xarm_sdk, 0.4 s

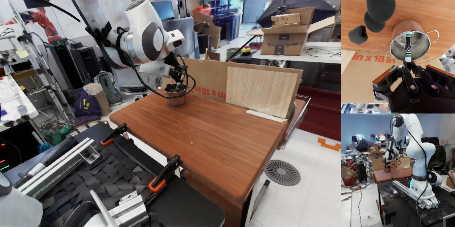R 654 142 88, 49 10 -86, -21 98 0, 16. Camera 168 -363 355, 53 66 -53, 72 -68 -13
arm.set_servo_cartesian([653.9, 141.9, 88.4, -179.9, 30.4, -167.9])
arm.set_gripper_position(160)

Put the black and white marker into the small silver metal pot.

arm.set_servo_cartesian([650.3, 140.7, 90.3, -179.9, 30.1, -168.0])
arm.set_gripper_position(0)
